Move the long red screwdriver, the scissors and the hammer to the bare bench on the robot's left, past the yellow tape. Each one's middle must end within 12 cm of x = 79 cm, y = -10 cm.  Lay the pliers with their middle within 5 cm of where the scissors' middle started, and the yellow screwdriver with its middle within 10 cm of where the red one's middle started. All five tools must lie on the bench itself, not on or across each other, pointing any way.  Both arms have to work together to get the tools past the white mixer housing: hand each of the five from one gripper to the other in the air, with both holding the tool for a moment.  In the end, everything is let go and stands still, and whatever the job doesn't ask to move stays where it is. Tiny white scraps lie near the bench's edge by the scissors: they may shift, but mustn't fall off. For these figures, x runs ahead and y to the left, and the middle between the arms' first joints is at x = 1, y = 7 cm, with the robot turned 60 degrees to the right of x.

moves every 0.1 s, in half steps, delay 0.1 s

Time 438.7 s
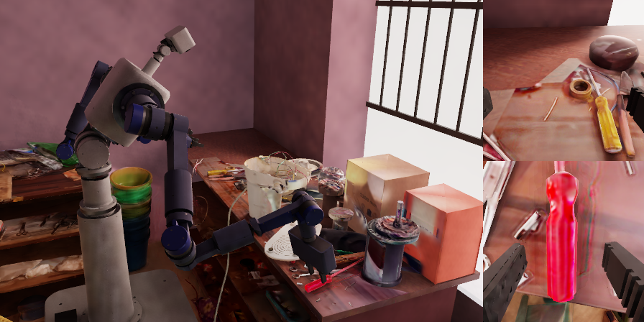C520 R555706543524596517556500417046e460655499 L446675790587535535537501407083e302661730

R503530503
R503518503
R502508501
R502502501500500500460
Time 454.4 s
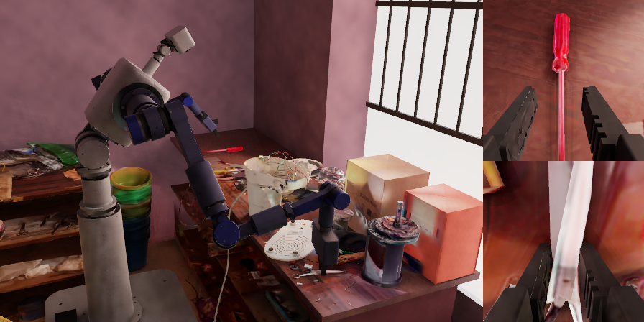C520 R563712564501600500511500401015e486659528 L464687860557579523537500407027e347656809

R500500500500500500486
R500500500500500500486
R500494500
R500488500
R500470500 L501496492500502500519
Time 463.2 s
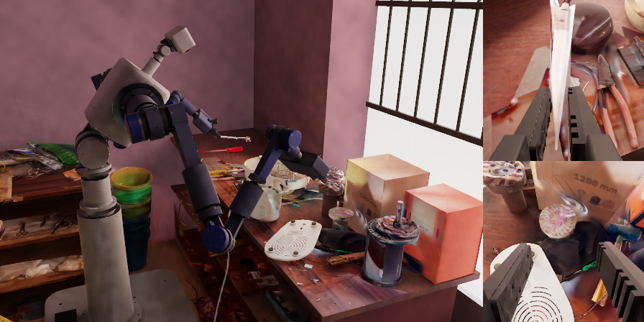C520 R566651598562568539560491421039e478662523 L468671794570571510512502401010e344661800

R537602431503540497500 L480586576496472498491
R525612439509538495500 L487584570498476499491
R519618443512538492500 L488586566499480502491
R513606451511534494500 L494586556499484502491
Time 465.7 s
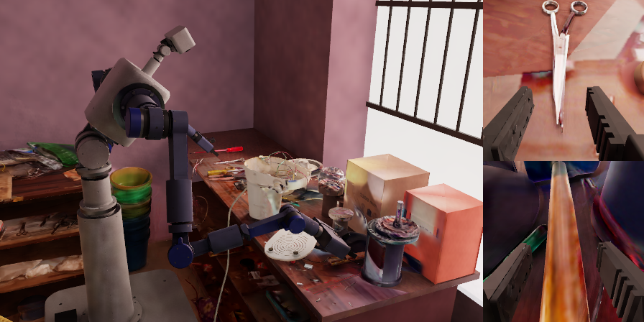C520 R591705579578560519523500403039e454676533 L462695815565571526537500407032e331665789

R506520502 L487440495
R502510501 L494470498
R500504500500500500462 L496488498
R500500500500500500462
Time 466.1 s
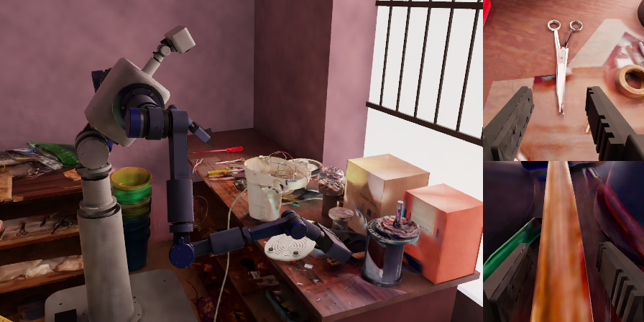C520 R591708580578560519524500403028e454676533 L460686814565571526537500407032e330664792

R500500500500500500473
R500500500500500500473
R500500500500500500473
hold
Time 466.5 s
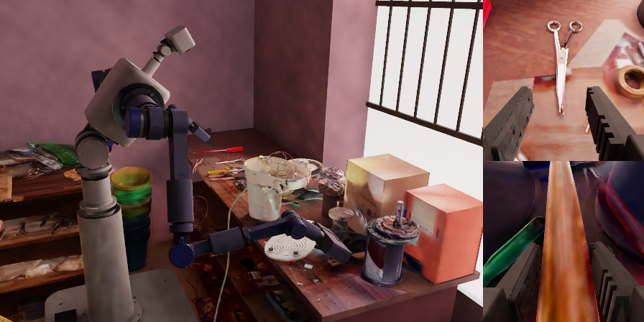C520 R591708580578560519524500403028e454676534 L460686814565571526537500407032e330664792

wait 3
R499498502
hold
R498494504500502500490
R497490507
R498484510500506500490
R497480512500508500490
R496472516500506500490
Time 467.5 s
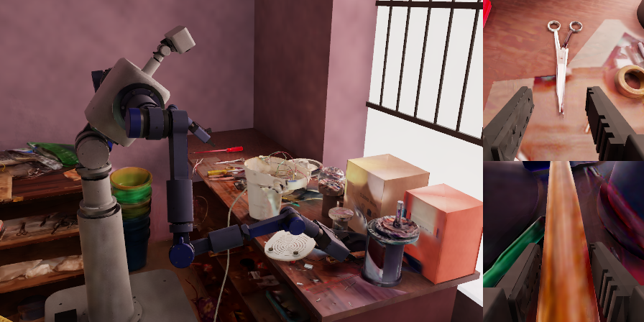C520 R590706581578561515520499402028e453677538 L460686814565571526537500407032e330664792

R495468513500506500490
R492458510501502498490
R488448504
R485442500500494500490
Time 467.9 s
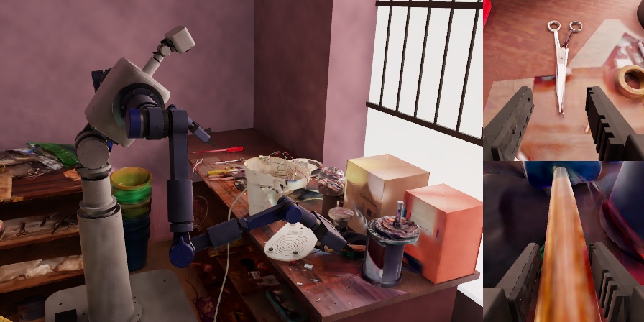C520 R588698584578561514518500402028e454678540 L460686814565571526537500407032e330664792

R483438500499492502490
R474426507498490506490
R467414517497490507490
R466410519494490509490
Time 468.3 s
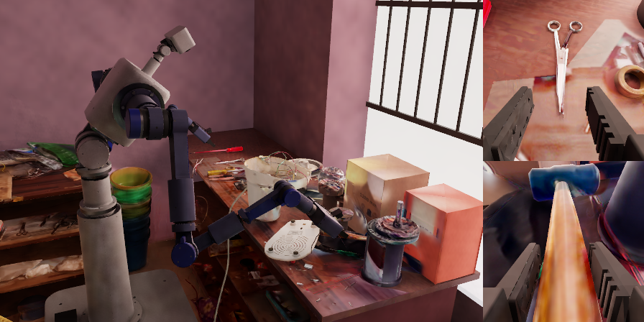C520 R581684585573565518525499403028e459675536 L460686814565571526537500407032e330664792

R463408522493490508490
R466404531496488505490 L502492494502502501514
R466404540500486504490 L503486488502506501514
R469404556504482500490 L510462465503518503505
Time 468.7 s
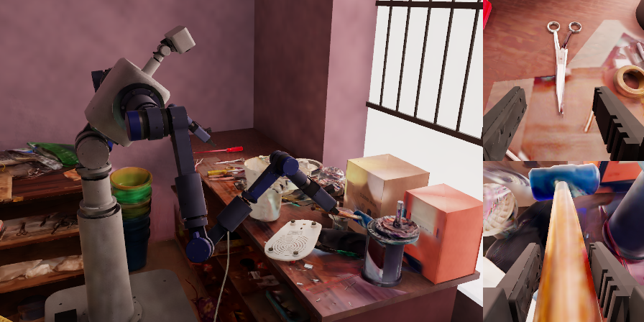C520 R573665592567571523534498406028e471671536 L460684813566571525536500407045e332663794

R473404567507480494490 L516440444506526507500
R472406573509478493490 L521422433506530507500
R472406575510476491490 L521414427506534507500
R472404575510476491490 L526406420508538507500
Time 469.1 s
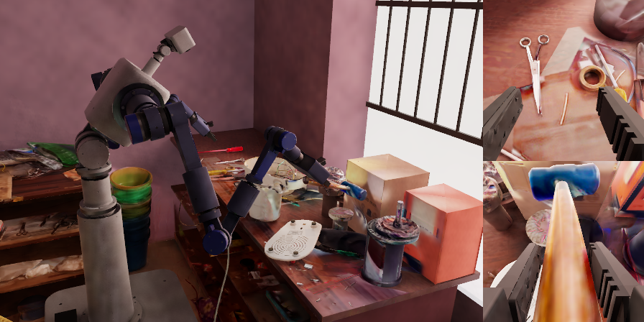C520 R566645607565566538550502413028e484666541 L464669798566574513513505401045e344659803

R472404575511478494490 L528400416509540510500
R472404575512478492490 L528396414510540508500
R472404575510476491490 L528394414508542507500
R467416575507474492490 L527400418506540507500
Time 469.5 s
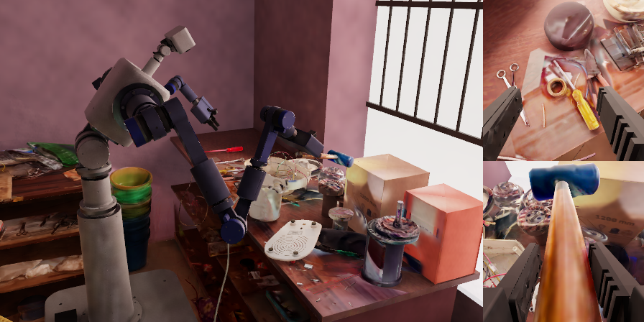C520 R560625623559560554564505424028e494659550 L469648779561579497481511403045e371651812

R462426577507472492490 L526404420506536507500
R448456580502464490490 L526408415508538507500
R436484584496458488490 L529410408509542506500
R430506582494456489490 L537434398506544500500e615452462
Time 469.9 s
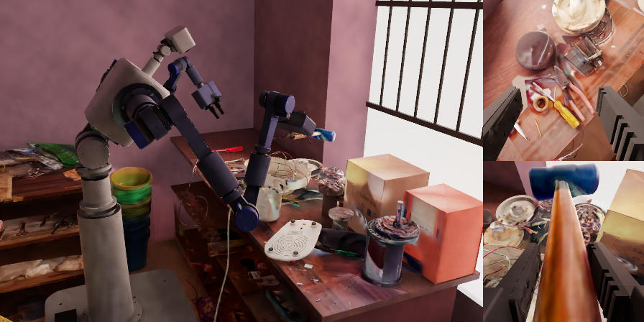C520 R548616641546556569583501444028e500655557 L474629761553584484452514413045e399639811

R431516580494454489490 L544458391503544497500
R426522580494452489490 L547486383500546494500
R420522584492450488490 L552500378499546491500
R420522586490450487490 L552508378499546493500
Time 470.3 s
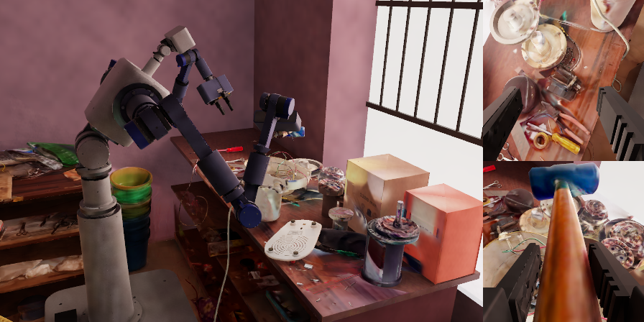C520 R532621658523558578597490479028e500655562 L485625736548582468426518435045e417634801

R420522586492450488490 L552508378499546493500
R420522586492450488490 L541508398499536493500
R420522586491450490490 L533506418498530495500
R431516574493456491490 L520502450499520497500
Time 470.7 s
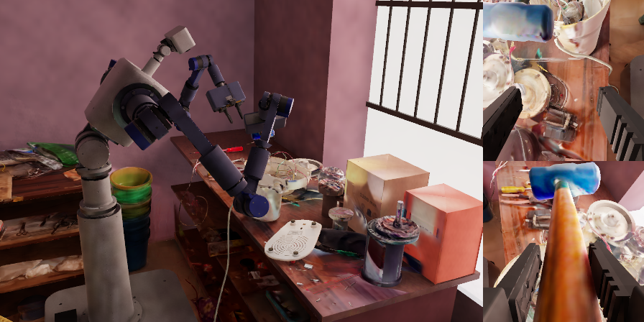C520 R515628677498563578596481518028e501652571 L494627714540579454411522460045e425634792

R439514564495464491490 L511500472501508498500
R462508541498478495490 L505500487
R481500520499488497490
R494498509
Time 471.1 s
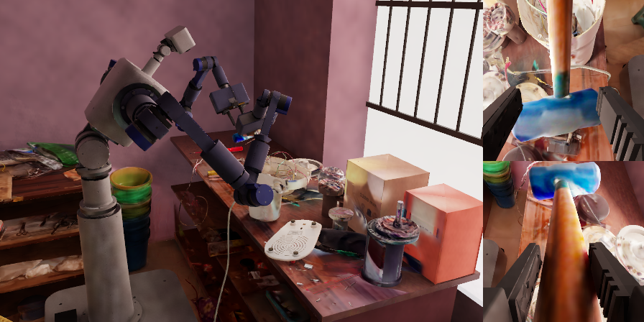C520 R506630686486566574590478537028e502650578 L495627710539579452410522463045e427633789

R497496503
R499496502
R499496502
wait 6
L503508497497500501493
L506516491497498501493
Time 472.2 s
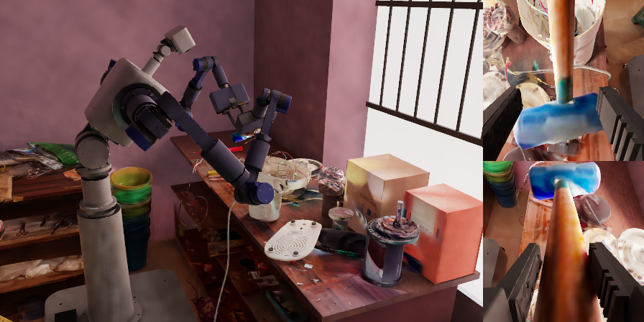C520 R506630686486566574590477538028e502649579 L496627710539578452410523463042e427634789

L512536481497496501500
L519554473497494503500
L519552473498494504500
L516542476
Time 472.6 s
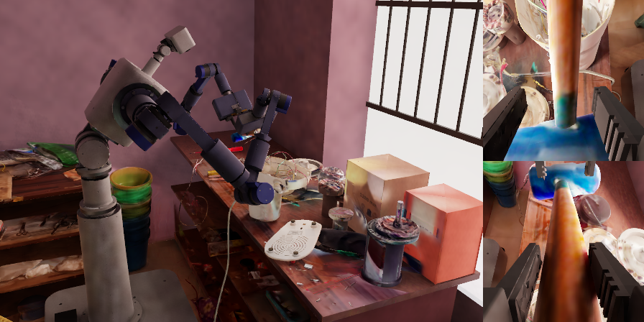C520 R506630686486566574590477538028e502649579 L500636706540578453411521460040e426637786

L510526485
L505512493
L503504497498500499461
L501502498500500500461
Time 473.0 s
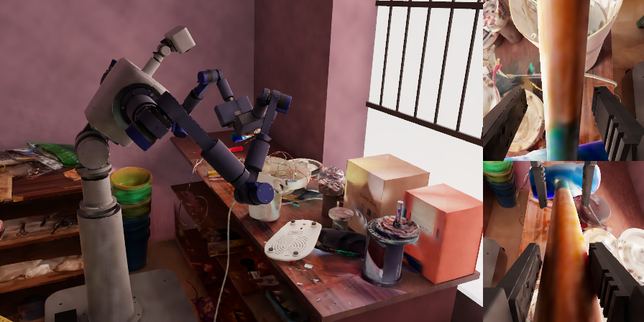C520 R506630686486566574590477538028e502649579 L501639703540578452411521459025e426639784

L500502500500500500475
L500500500500500500480
L499500502500500500480
L499500502500500500480
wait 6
R500500500500500500524
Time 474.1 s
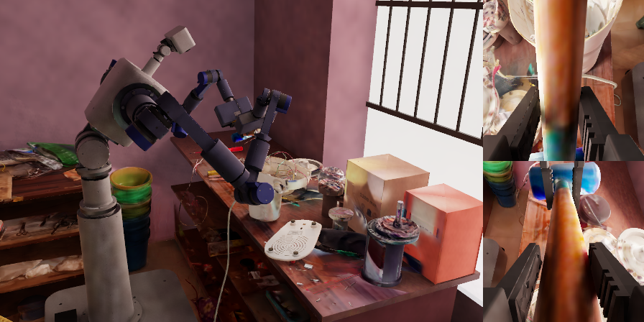C520 R506630686486566574590477537028e502649579 L501640703540578452411521459021e425640784

R500500500500500500524
R501502498500500500517
R501504498 L503496499
hold
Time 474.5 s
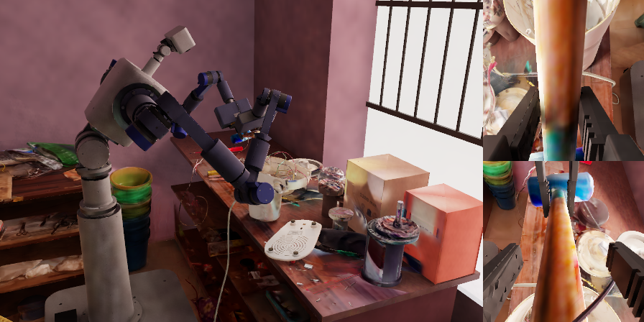C520 R506628687486565575590477537051e502649579 L501641703539579453411519459021e425640784

hold
hold
R500494496
R498488495
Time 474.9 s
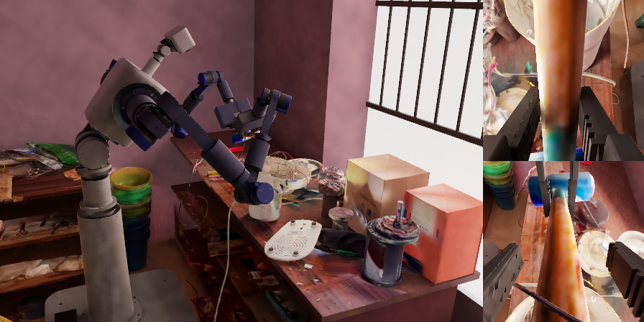C520 R505628686486565575590477537051e503648580 L501641703539579452411519459021e425640784

R497472490498502499500 L497500507
R498458484497502497500 L494502515500498500490
R496466488493502491505 L483504543504494502490
R494478493488504487505 L472504569506492500490
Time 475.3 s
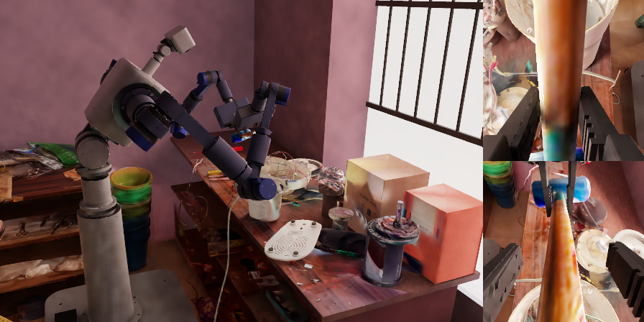C520 R505622684489567573590476536054e506644582 L499641707540579454411520458021e422641787

R493490497483506482500 L466506590508490501490
R493500501482506480500 L460508603508488501490
R494502504484506481500 L462512610507482503490
R495502502487506484500 L464518610506478507490
